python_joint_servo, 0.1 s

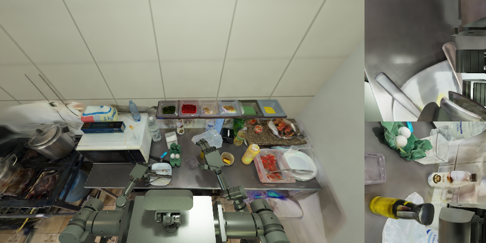R joints -116 92 -134 142 120 9 35, 405 -160 342, 44 45 -78, -90 18 -40, 121, tips -60 -29 152, -99 -165 147, -77 -188 143, -6 -90 63. L joints -56 -73 -86 118 -92 -7 -99, 359 260 103, -12 -23 -97, 98 13 -15, 19, tips -57 93 118, -59 121 118, -31 134 120, -11 105 32. Camera -55 -61 1267, 64 3 -77, 2 -100 -3
right.servo_j([-2.025, 1.603, -2.345, 2.471, 2.095, 0.152, 0.615])
right.gripper.move(0.121)
right.move_thumb(-0.060, -0.029, 0.152)
right.move_index(-0.099, -0.165, 0.147)
right.move_middle(-0.077, -0.188, 0.143)
right.move_ring(-0.006, -0.090, 0.063)
left.servo_j([-0.971, -1.268, -1.506, 2.063, -1.614, -0.121, -1.720])
left.gripper.move(0.019)
left.move_thumb(-0.057, 0.093, 0.118)
left.move_index(-0.059, 0.121, 0.118)
left.move_middle(-0.031, 0.134, 0.120)
left.move_ring(-0.011, 0.105, 0.032)

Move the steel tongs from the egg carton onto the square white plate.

right.servo_j([-2.021, 1.601, -2.346, 2.465, 2.096, 0.155, 0.615])
right.gripper.move(0.124)
right.move_thumb(-0.060, -0.030, 0.151)
right.move_ring(-0.006, -0.090, 0.064)
left.servo_j([-0.948, -1.372, -1.552, 2.009, -1.920, -0.222, -1.317])
left.move_thumb(-0.057, 0.092, 0.118)
left.move_middle(-0.031, 0.133, 0.120)
